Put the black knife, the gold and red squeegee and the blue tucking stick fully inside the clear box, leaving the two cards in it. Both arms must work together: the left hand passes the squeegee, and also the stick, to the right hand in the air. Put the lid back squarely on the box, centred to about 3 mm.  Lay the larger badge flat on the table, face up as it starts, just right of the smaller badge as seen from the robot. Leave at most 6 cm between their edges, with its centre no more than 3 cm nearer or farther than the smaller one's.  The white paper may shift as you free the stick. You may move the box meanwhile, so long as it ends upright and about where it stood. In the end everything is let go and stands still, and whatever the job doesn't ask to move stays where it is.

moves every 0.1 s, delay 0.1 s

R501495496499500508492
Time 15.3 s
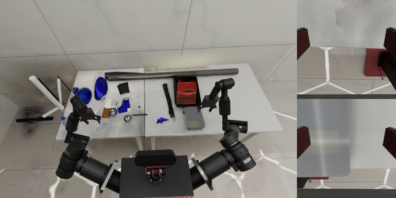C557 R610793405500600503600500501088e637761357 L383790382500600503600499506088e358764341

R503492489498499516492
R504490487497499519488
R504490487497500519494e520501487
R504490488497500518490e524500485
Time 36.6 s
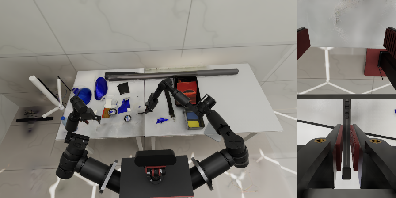C557 R488808415465594495482499598009e585734375 L384790382500600504600499505087e358764341

R547466496500484501500
R547467496500485501500
R547467496500485501500
R546466496501484501500
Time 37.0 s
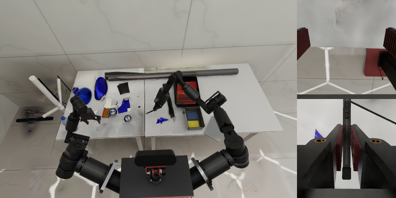C557 R507794413466593486458498591009e600730380 L384790382500600504600499505087e358764341

R547466495501484500500
R527480497500492500500
R507494501
hold
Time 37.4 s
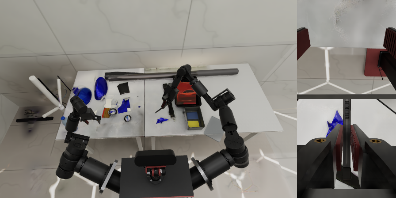C557 R525782412469593480441497581009e610725382 L384790382500600504600499505087e358764341

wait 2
R508503500e506502499
R529511502500497501500e522507496
R557520503499494501500e540512491
R581527500499492500500e555513485
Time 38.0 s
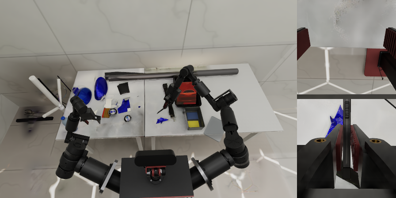C557 R529784412468593480438496579009e614726381 L384790382500600504600499505087e358764341

R596529495500490499500e565511479
R603526488500490498500e568505473
R600520482501489497500e564498471
R590516478500489496500e554493472
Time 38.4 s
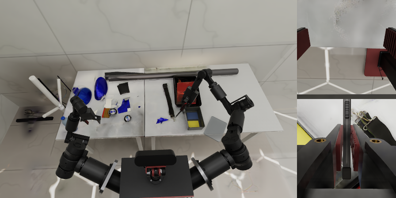C557 R566795411472593475427496568009e639730374 L384790382500600504600499505087e358764341

R569509481500491496500e539490478
R543505486499495497500e523492486
R517501494e508496495
R503500499
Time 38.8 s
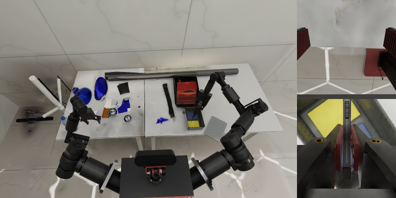C557 R595799405480594472418499557009e656727365 L384790382500600504600499505087e358764341

hold
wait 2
R500506500
R500512500
R500514500
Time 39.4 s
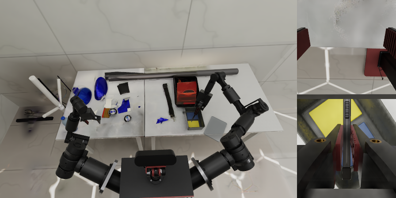C557 R596800405480594472417499556009e656728365 L384790382500600504600499505087e358764341

R500515499
R500515499
R500514499
R500511500
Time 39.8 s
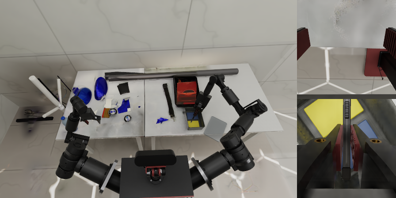C557 R595806405480594472417499556010e656730364 L384790382500600504600499505087e358764341

R500511500
R500513500
R500514499
R500515499
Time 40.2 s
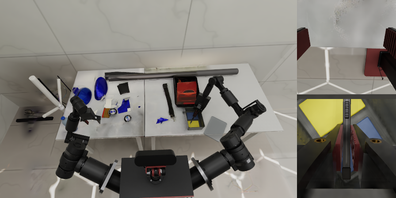C557 R595811405480594472417499556010e656732364 L384790382500600504600499505087e358764341

R500515499
R500515499
R500511500
R500510500
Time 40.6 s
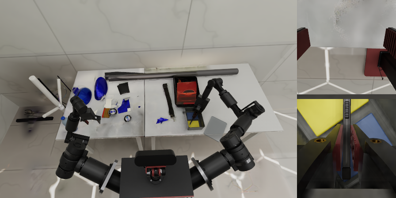C557 R595817405480594472417499556010e655735363 L384790382500600504600499505087e358764341

R500511500
R500507499500500499519
R500502499500500500519
R500500500500500500515
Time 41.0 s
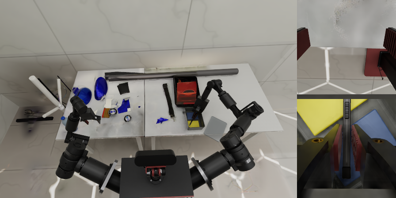C557 R596820405480594472417500556018e655736363 L384790382500600504600499505087e358764341

hold
hold
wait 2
R500481500
R500462500
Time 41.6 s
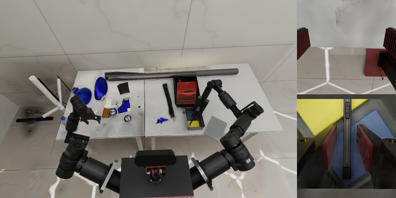C557 R596819404481594472418500557027e655735363 L384790382500600504600499505087e358764341

R495456502501501500514
R491458503502503500514
R479465505503508501540
R469471506503513500540
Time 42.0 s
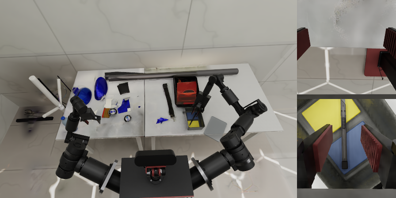C557 R593803405479594474421500561043e656730365 L384790382500600504600499505087e358764341

R480485504502507500538
R494496502501500501519
R500500500500500500508
hold
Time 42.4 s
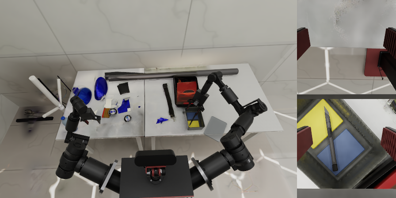C557 R586797406477595478426498568084e655728366 L384790382500600503600499505087e358764341

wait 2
L503502503500502500500e501499502
L513507511499508500500e502496506
L524513522497515500500e504492512
L531520530496520501500e507488518
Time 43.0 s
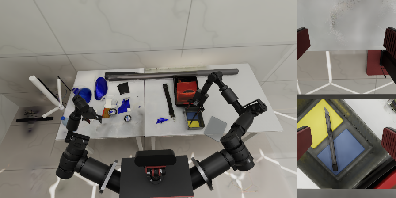C557 R586797406477595478426498568084e655728366 L386792384501600503600499500087e358763341

L534527535496522502500e509485520
L533533539497524503500e510483521
L527537541498524503500e511482521
L517538541498521504500e511482520
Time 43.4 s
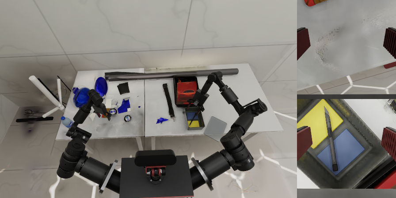C557 R586797406477595478426498568084e655728366 L399803399498600497594501466087e362758349

L507535538499518505500e510483518
L500530535500515505500e509485515
L496523528501511504500e507488511
L495513517501506503500e504493506
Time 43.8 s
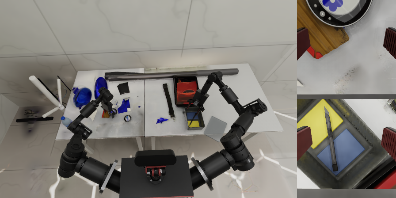C557 R586797406477595478426498568084e655728366 L403819416491600497578506438087e366750357

L498504506e502497503
hold
hold
hold
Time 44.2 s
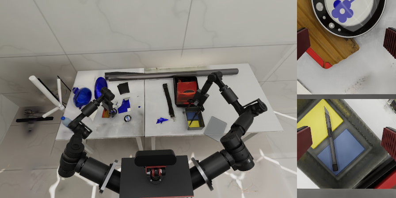C557 R586797406477595478426498568084e655728366 L402821419489599498576508435087e367749358

hold
L502502502e503500501
L505507504e506501502
L505508504e506501502
L503504501e504501501
hold
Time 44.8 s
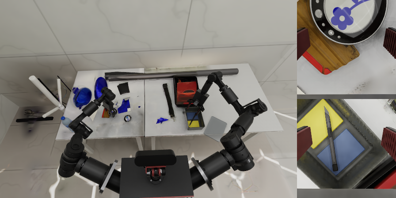C557 R586797406477595478426498568084e655728366 L403823420489599498576507436087e368749359

hold
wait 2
L503503503
L507506506
L506505504
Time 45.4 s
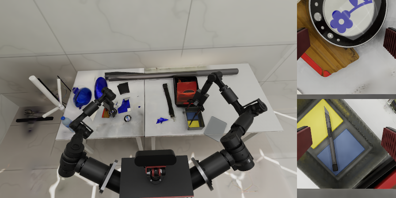C557 R586797406477595478426498568084e655728366 L404824421489599498576507436087e369749359

L503504502
L500502501500500500495
L500501500500500500495
L500500500500500500495
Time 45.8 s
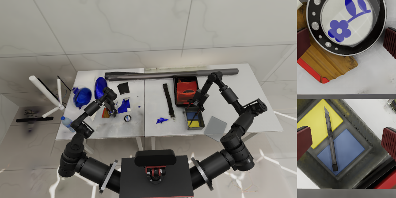C557 R586797406477595478426498568084e655728366 L406825422489599498576507436085e370749360

L500500500500500500489
L500500500500500500489
L500500500500500500489
L500500500500500500495
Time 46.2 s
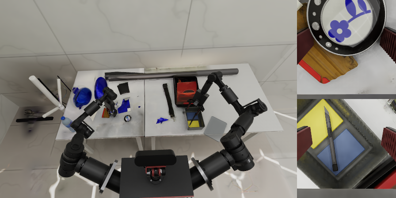C557 R586797406477595478426498568084e655728366 L406825422489599498576507435081e370749360

L500500500500499500495
L500496500500499500495
L500492500500500500505
L505480499500500499500
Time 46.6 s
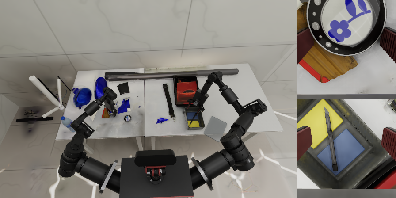C557 R586797406477595478426498568084e655728366 L406825422489599498576507436081e371749360

L510469497501500498500
L522469495503501496500
L530473493504501494500
L519485495503500496500
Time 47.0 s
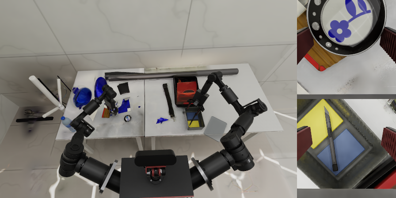C557 R586797406477595478426498568084e655728366 L412814421492600501577506436081e371747361

L505496498
hold
hold
hold
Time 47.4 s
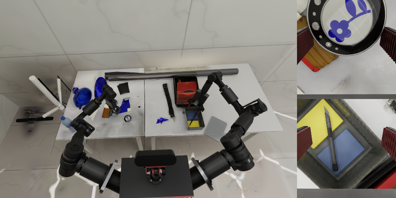C557 R586797406477595478426498568084e655728366 L415811420495600503577506436081e372747362

L514502498e507499503
L549506492499501499500e526497510
L586509483498502498500e547493516
L605509474e560488517
L602507468501502500500e563484514
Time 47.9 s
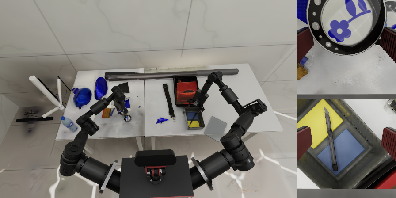C557 R586797406477595478426498568084e655728366 L439814415496600501578504437081e383746366

L585503470502502501500e557484509
L553501479e539488505
L522500491e517494502
L504500499
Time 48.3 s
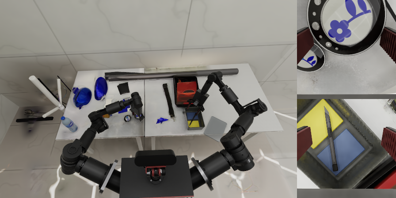C557 R586797406477595478426498568084e655728366 L468816406496600502577504436081e402741370

hold
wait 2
L500508500e501503498
L500524500e501509495
L500528500e501511494
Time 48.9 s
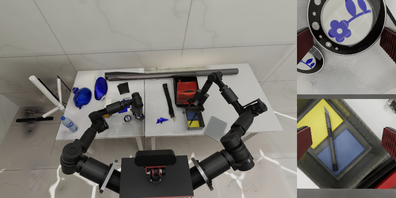C557 R586797406477595478426498568084e655728366 L469818406496600503577505436081e403741369

L499516499e501506497
L500504499
hold
hold
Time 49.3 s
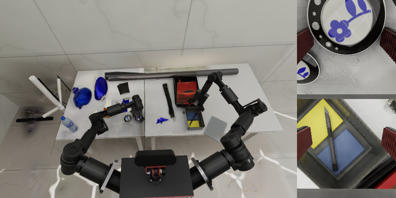C557 R586797406477595478426498568084e655728366 L468824406495600502577505436081e402743368

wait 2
L500501499
L500502500
L500503500
L500503500
L500503500
L500502500
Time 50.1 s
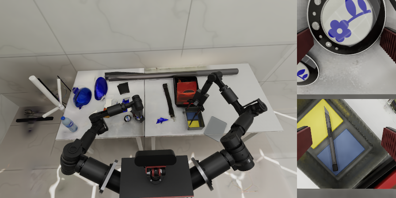C557 R586797406477595478426498568084e655728366 L469824406496600502577505436081e402744368

hold
L500502500
L500502500
L500503499
L500503500
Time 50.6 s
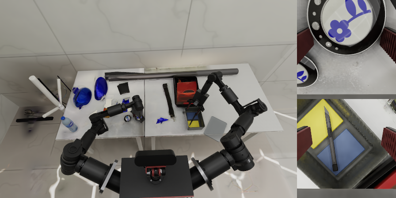C557 R586797406477595478426498568084e655728366 L469825406496600502577505436081e402744368

L500503500
L500503500
L500500500
hold
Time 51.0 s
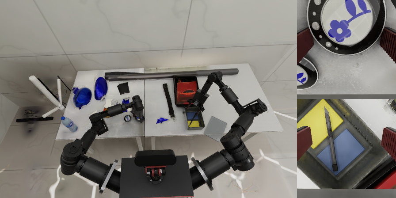C557 R586797406477595478426498568084e655728366 L469826406496600503576505435081e403744368

hold
hold
L500500500500500500514
L500500500500500500505
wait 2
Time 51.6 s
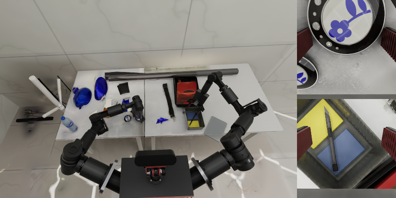C557 R586797406477595478426498568084e655728366 L469826406496600503576505436083e402744368

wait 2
L498498498
L496496496
L495486494
L493477493
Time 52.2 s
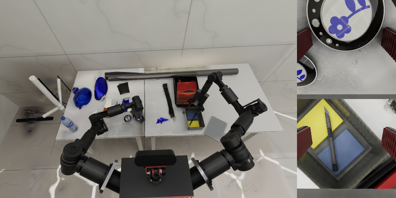C557 R586797406477595478426498568084e655728366 L468825405496600503576505436083e400744368

L477471500501494496500
L461468508503488491500
L454466511503487490500
L453467511503486490500
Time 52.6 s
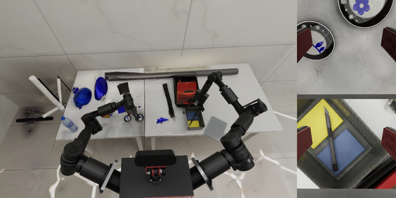C557 R586797406477595478426498568084e655728366 L458812405503600505583500445083e387744367

L471481507502492494500
L491495502
hold
hold
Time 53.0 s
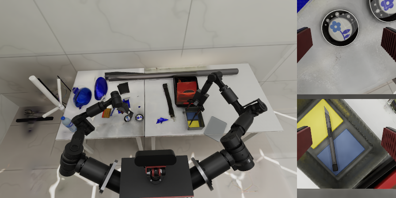C557 R586797406477595478426498568084e655728366 L448806407509599508588495453083e372744364

hold
L493503503501498500500e492501497
L474513511503492498500e472503488
L449523520505485497500e449503476
L425527524508481498500e433497464
L411524522510480499500e426488456
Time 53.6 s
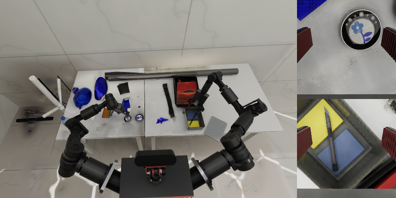C557 R586797406477595478426498568084e655728366 L435812412512598515594494466083e360744357

L406517516510482501500e429478452
L414510507509487503500e440471455
L433504501508492503500e456471463
L459500499505496502500e474479477
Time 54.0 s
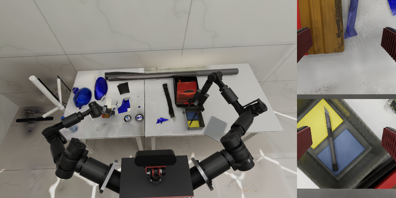C557 R586797406477595478426498568084e655728366 L401818417506595531599498488083e335737340

L482502497e490491491
L496500499
hold
hold
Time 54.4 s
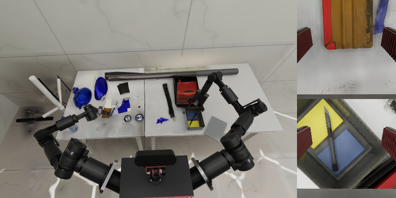C557 R586797406477595478426498568084e655728366 L393818417503594534600500491083e329732334

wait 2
L500504501500499500500e502503501
L502512502500498500500e504507502
L502514501500498500500e505508502
L501508500e503505501
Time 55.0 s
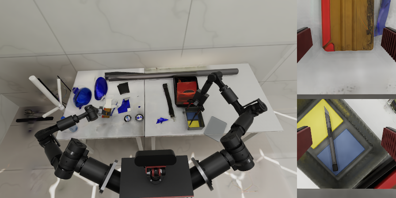C557 R586797406477595478426498568084e655728366 L393821417503594534600500493083e330733334

L501502499
hold
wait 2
L499504499
L499507498
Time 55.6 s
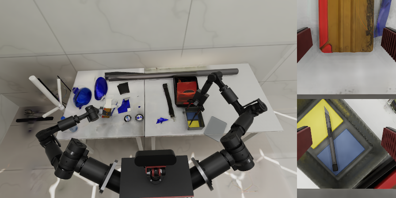C557 R586797406477595478426498568084e655728366 L394822418503594534600500493083e330734334

L500507498
L500506499
L500503500500499500495
L500501500500499500495
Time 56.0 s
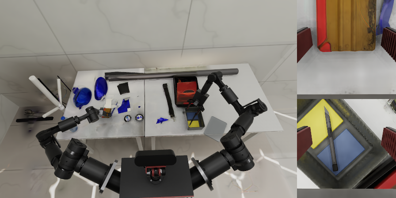C557 R586797406477595478426498568084e655728366 L394824417503594534600499493083e330735334

L500500500500500500495
L500500500500500500490
L500500500500500500490
L500500500500500500490
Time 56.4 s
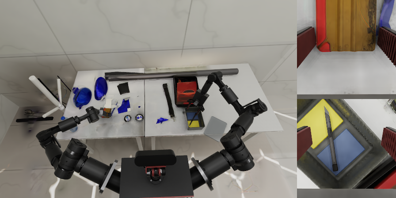C557 R586797406477595478426498568084e655728366 L394824417503594534600499494074e330735334

L500500500500500500490
L500500500500500500495
L500500500500500500495
L504485494499502500495
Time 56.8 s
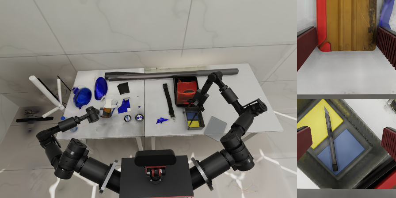C557 R586797406477595478426498568084e655728366 L394824417503594534600499494072e330735334

L507469487499503500505
L521467491499507498500
L532471498498511497500
L521483500499506498500
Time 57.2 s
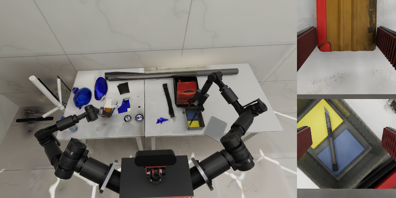C557 R586797406477595478426498568084e655728366 L399815413506595532599498486072e330732335

L507494501
hold
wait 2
L507501501499502500500e503502503
L524502503499507499500e513508512
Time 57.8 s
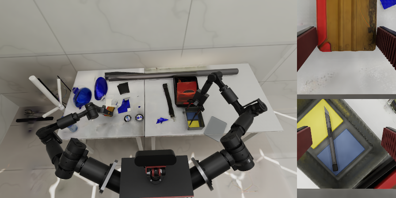C557 R586797406477595478426498568084e655728366 L403811413509595531598497482072e332732339

L548503507498513497500e525513523
L572500508497518496500e539515534
L591494508498523495500e552513542
L604486505499528496500e562506545
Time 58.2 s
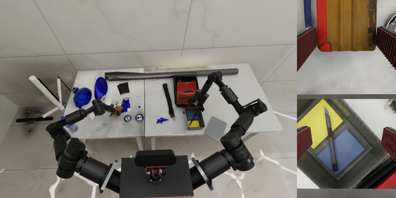C557 R586797406477595478426498568084e655728366 L425812416518595525592493461072e344736349

L610478500501531497500e572497546
L614469494503533498500e577488543
L607464488504532500500e578479536
L592464485505529501500e572474527
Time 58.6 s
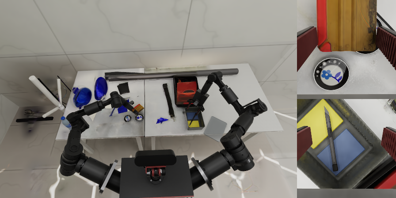C557 R586797406477595478426498568084e655728366 L469803416530594515564492423072e371735367

L575466484506525501500e560473518
L556471486505519501500e546476511
L532483490503511501500e529485505
L513493496501504501500e511494502
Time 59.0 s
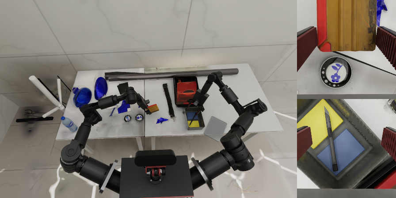C557 R586797406477595478426498568084e655728366 L496792412532594511536499407072e393726375

L503498499
hold
hold
hold
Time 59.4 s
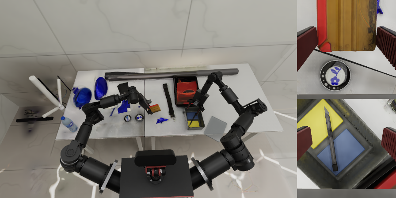C557 R586797406477595478426498568084e654729366 L499790411532594511533500406072e396724376

R493500504500502501500e495503503
R473500515501507501500e481511509
R447499525501513502500e460519518
R422496530500517503500e441522524
R404491527499518503500e424518526
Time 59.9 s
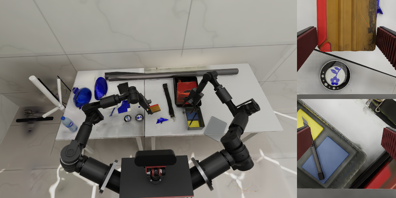C557 R576797411474595481435497576084e647733369 L499790411532594511533500406072e396724376

R393483520499517502500e413511523
R392479508499515501500e411502517
R402477498499512500500e418494510
R421479491499508499500e432491504
